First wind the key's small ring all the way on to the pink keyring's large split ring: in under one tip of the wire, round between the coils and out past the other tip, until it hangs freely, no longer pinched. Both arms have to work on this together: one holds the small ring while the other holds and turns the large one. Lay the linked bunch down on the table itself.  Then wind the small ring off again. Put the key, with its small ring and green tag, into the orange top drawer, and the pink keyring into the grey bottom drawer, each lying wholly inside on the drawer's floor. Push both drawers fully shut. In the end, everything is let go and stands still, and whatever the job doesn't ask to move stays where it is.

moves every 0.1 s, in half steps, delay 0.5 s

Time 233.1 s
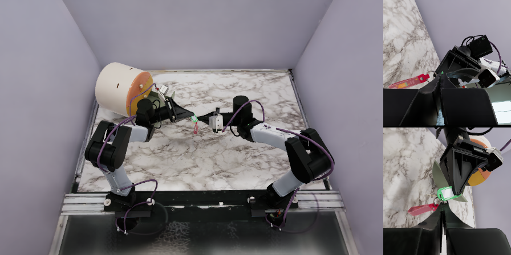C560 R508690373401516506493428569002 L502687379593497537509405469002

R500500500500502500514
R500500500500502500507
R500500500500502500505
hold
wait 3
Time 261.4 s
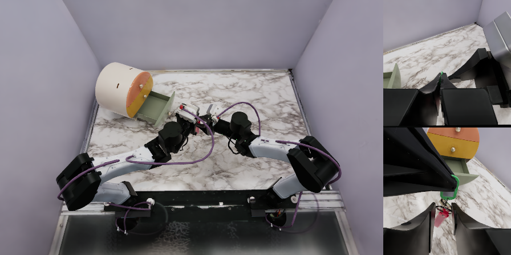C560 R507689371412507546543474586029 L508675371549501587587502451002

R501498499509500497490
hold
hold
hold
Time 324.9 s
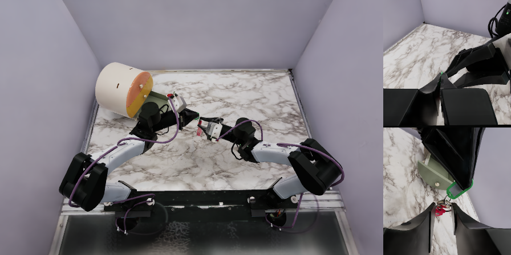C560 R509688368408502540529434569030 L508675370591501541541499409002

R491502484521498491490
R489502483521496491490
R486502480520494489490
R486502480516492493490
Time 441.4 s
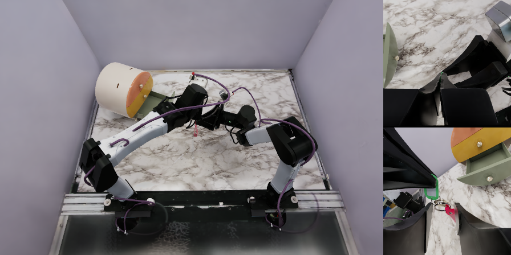C560 R508689373403490524514557581039 L509677377531559575594491468002

R502492493
R503492494
R503494494
R502492496503500503492
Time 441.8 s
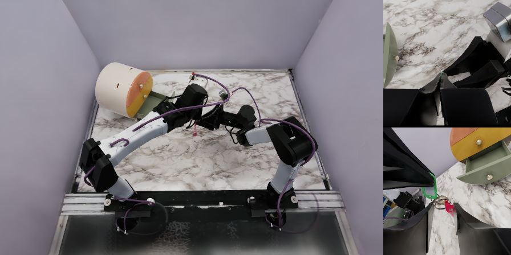C560 R508690373403491524515558580036 L509677377531559575594491468002

R502494496501500501492
R502496496501500501494
R502496496
R502498496
hold
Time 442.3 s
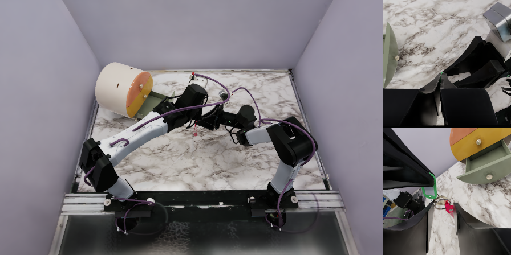C560 R508690373403491524515557581034 L509677377531559575594491468002

R499500499501500501488
R500498500501500501488
R500500500500500500491
hold
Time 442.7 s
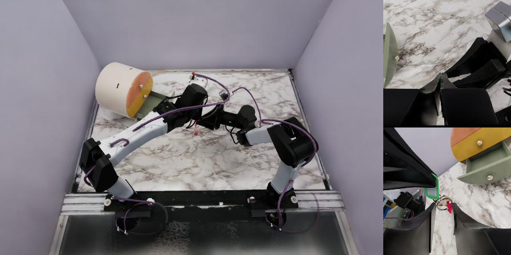C560 R508689372403491524514557581029 L509677377531559575594491468002

hold
hold
hold
hold
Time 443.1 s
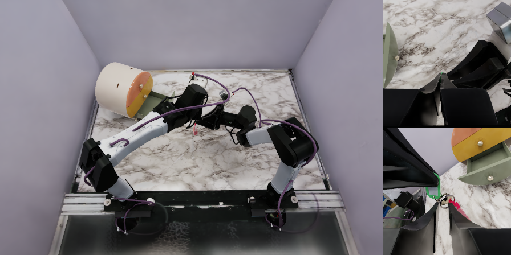C560 R508689372403490523514556581017 L509677377531559575594491468002

hold
hold
hold
hold
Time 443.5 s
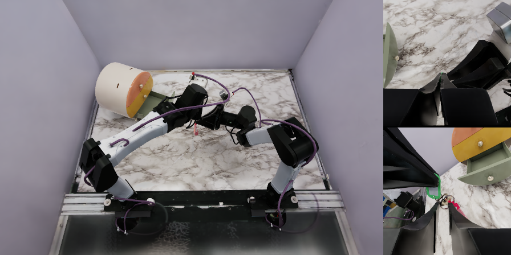C560 R508689372403490523514556581017 L509677377531559575594491468002

R500502500497500500522
R501502499497500500522
R504502499499500501517
R504502499
R506502497
R506500497
R509500497
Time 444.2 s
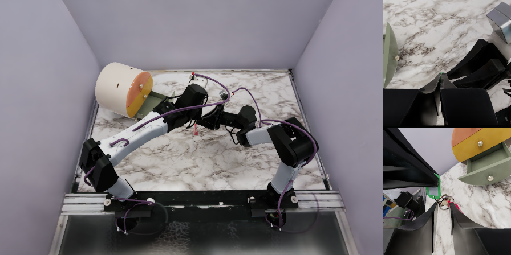C560 R508689372403490523514557581038 L509677377531559575594491468002

R510498499
R508496500
R507494502
R504492502
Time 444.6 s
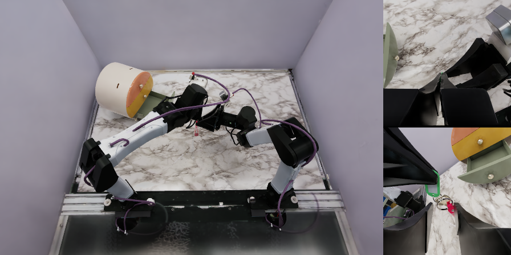C560 R509690371403491524514558580039 L509677377531559575594491468002

R504494502
R503496500
R501498499
hold
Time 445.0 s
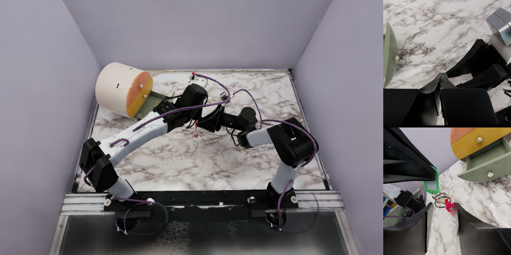C560 R509691371403491524515558580039 L509677377531559575594491468002

hold
R500506500
R501506501
R500506503
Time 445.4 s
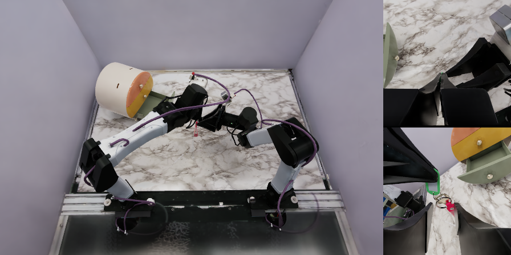C560 R510689371403490524514557581039 L509677377531559575594491468002

R500504503
R499504501
hold
hold
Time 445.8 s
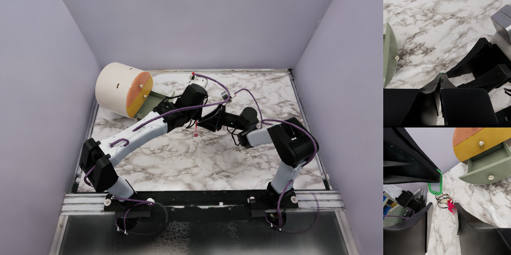C560 R510689371403489523513556582039 L509677377531559575594491468002

R499502501500488497500
R496502501500476494500
R494500503502466493500
R491496503503460492500
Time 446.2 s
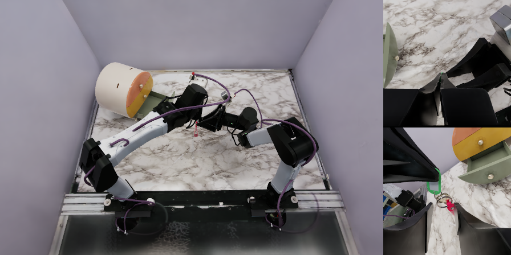C560 R510690371403490523513557581039 L509677377531559575594491468002

R487496495502466493500
R485500493499476496500
R483502491496484496500
R480500494497490497500
R483496497499494499500
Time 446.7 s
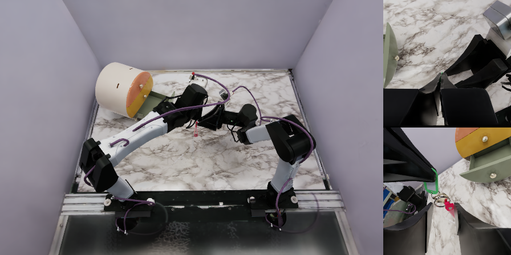C560 R509690372401491512505555583039 L509677377531559575594491468002

R486494497
R489496497
R490498498
R490498498
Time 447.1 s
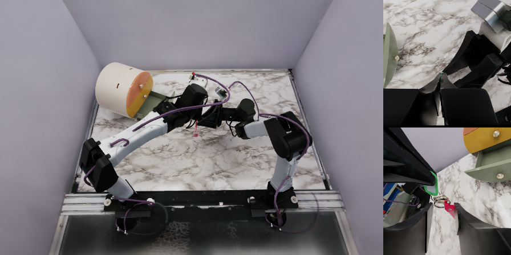C560 R508691372400493503499555583039 L509677377531559575594491468002

R490496498
R492496500
R493496501
hold
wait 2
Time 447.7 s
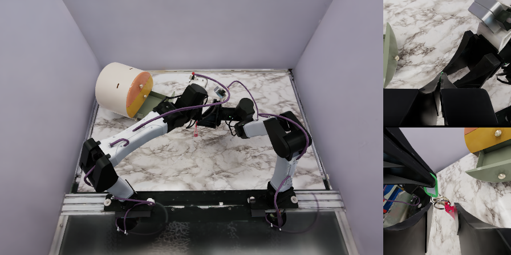C560 R507690372400493502498556583039 L509677377531559575594491468002

hold
hold
R500500500
R501498499
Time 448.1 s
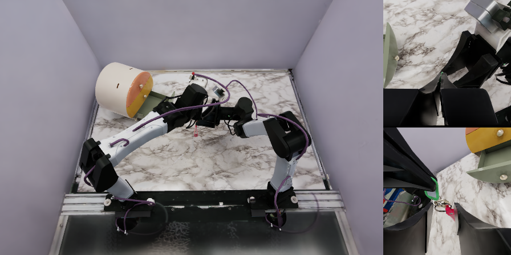C560 R507690372400493501497556583039 L509677377531559575594491468002

hold
R500498497
R500498497500500500493
R500498497500500500493
R501498499500500500494
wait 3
R501498499500500500495
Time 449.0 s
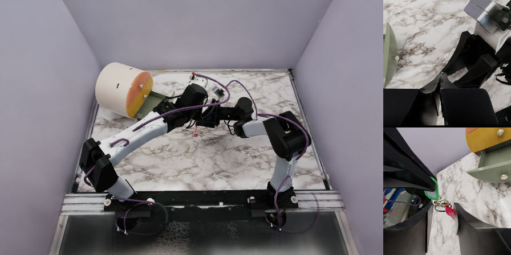C560 R506690372400493501497556583033 L509677377531559575594491468002

R501498499500500500495
hold
hold
hold
hold
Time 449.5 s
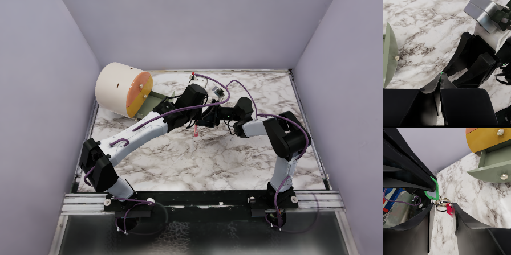C560 R506690372400493501497556583031 L509677377531559575594491468002

R501498499500500500487
R501498499500500500487
R501498499500500500487
hold
hold
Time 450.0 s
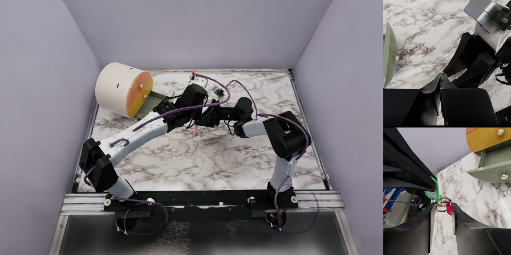C560 R506690372400493501497556583030 L509677377531559575594491468002

hold
hold
hold
hold
hold
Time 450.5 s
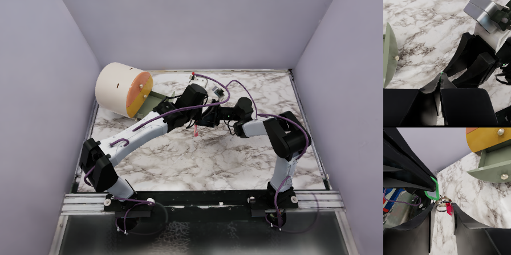C560 R506690372400494501497556583030 L509677377531559575594491468002

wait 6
R500500500501500501514
R500500500501500501506
hold
hold
hold
hold
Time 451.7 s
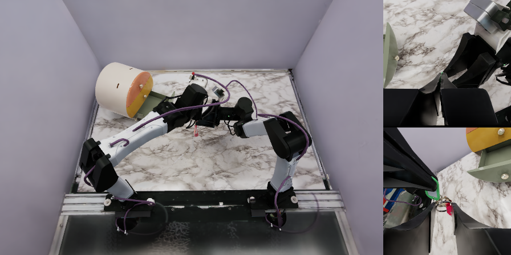C560 R506690371400494501497557582030 L509677377531559575594491468002

hold
R497504500499492499500
R496504498501484499500
R493504498504476499500
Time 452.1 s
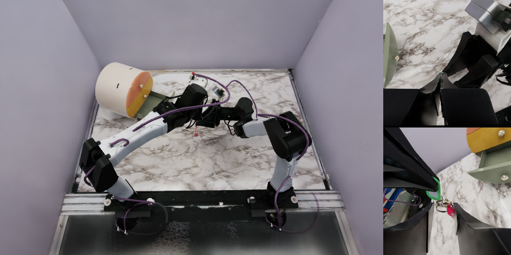C560 R506689371400493501497555583036 L509677377531559575594491468002

R490502501506472500500
R491502503504480499500
R496502501501486499500
R497502503500492500500
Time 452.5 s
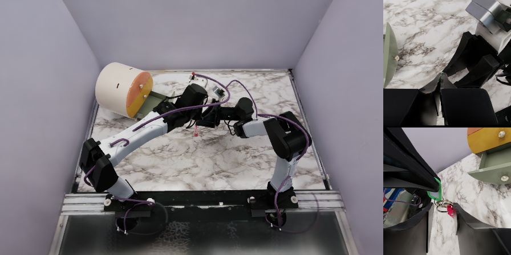C560 R507689371400493499495555583036 L509677377531559575594491468002

R497500506
R497500508
R497502511499498499492
R495502510499500499492
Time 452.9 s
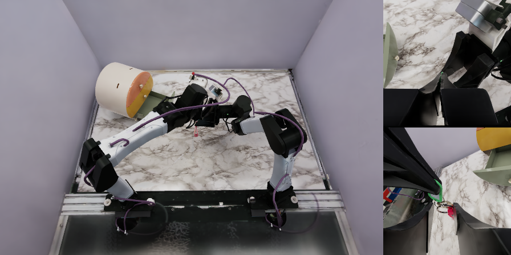C560 R506690370401493489487553584036 L509677377531559575594491468002

R498504507499500499494
R500506503
R500508503
R500504503
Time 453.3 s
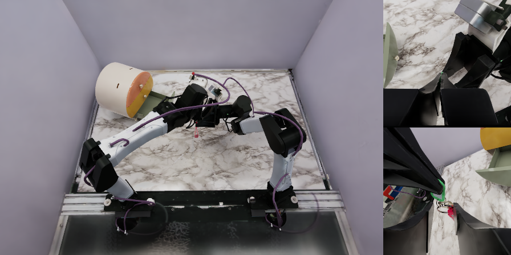C560 R505689370401493486484552584034 L509677377531559575594491468002

R500504503499502499487
R501504501499502499487
R501504501499502499487
hold
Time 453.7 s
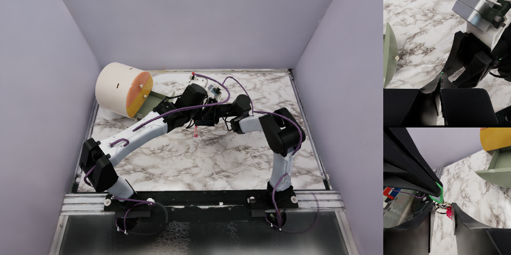C560 R505689370401493486484552584030 L509677377531559575594491468002

hold
hold
hold
hold
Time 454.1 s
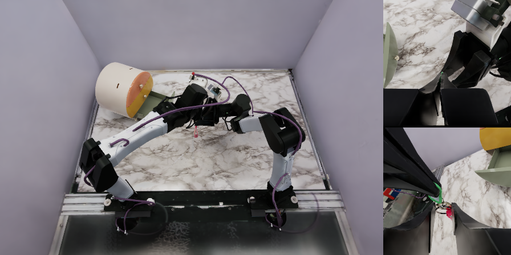C560 R505689371401493486484553584030 L508677377531559575594491468002

hold
hold
hold
R504502502502508496490 L497498500503498486498
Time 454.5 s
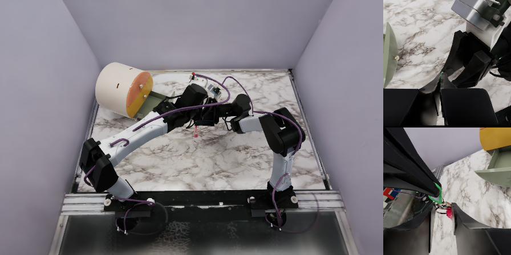C560 R505689371401493486484552584030 L508677377531559575594491468002

R507500502504514493490 L492496500506494475498
R511500503509520489490 L487496498508492462498
R511490506513524488490 L484486498510490455498
R511484509516526488490 L486482502510490449498
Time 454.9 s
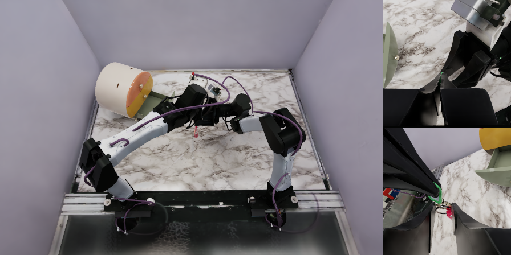C560 R505689371401493486485553584030 L508677377531559575594491468002

R511488509516526488490 L490486504508490448498
R510494507517524486490 L491494505506492448498
R507496504519522485490 L490498507504494449498
R506494503520522484490 L489496505503496448498
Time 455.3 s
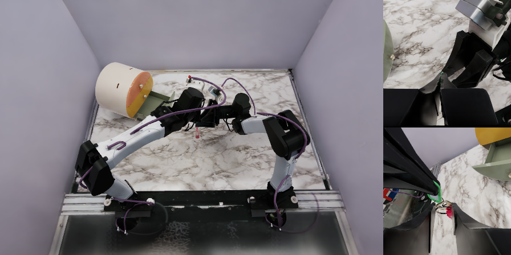C560 R506690370400499492493553584030 L507679376535553577593482470002

R504492499523520484490 L489494505503496448498
R504490499523520484490 L489494505501498446498
R504490499523520484490 L489496505501498446498
R503490497523518484490 L489498505500500445498
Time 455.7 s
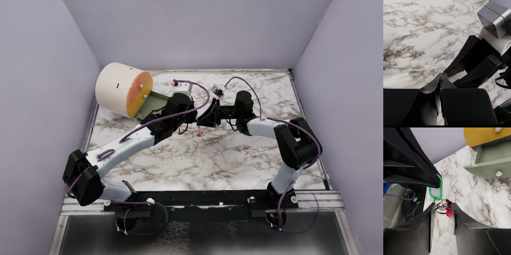C560 R508689371400506504506548588030 L505678376543542580588461473002

R504488496522518482490 L489496505500502445498
R503484494529516481490 L490494507500502445498
R503482494533514480490 L490494507499502446498
R500480494537514476490 L487494507499502446498
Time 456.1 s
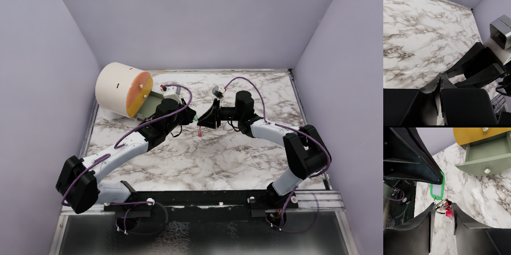C560 R509689371402515514519539590030 L503679376550531581577441474002

R500480497539514474490 L487496507499502446498
R500480497539512474490 L487502510497504448498
R500478500538512473490 L485502514496502446498
R498476504537508476490 L488498514497502456498
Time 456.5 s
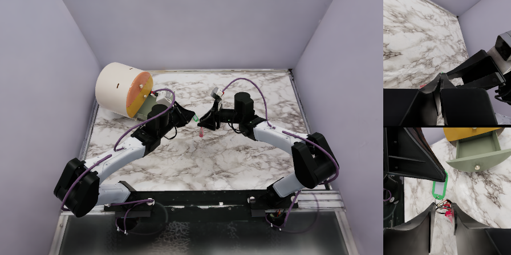C560 R510688370406524525531526591030 L502680376557520580560424476002

R497472506536504477490 L487492512497500465498
R496468507536500480490 L487486512496498473498
R494468503536498480490 L484490512495496477498
R494470500534496481490 L484498512492496480498
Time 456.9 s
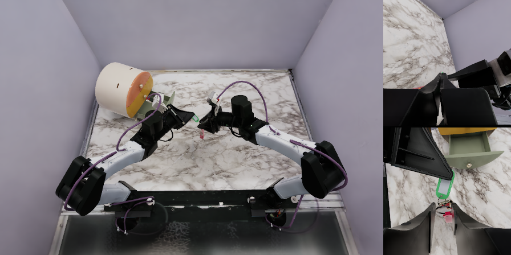C560 R510689367412533533537506593030 L501682375563509577541411478002

R493476498533496480490 L483504511491496481498
R494476500524498488490 L483504511495496486498
R494476503516500493490 L484504509497494489498
R496476504510500502490 L484502509500494492498
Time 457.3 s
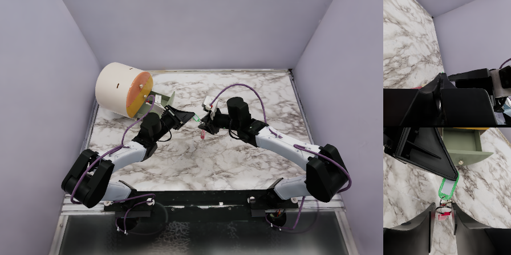C560 R510688368416539539537486592030 L502681376565503576528406480002

R494472506507502504490 L486502508500494494498
R486458508510500513490 L489514505
R481452509511498514490 L491522503494496503498
R480450508511498517490 L494524503494498503498
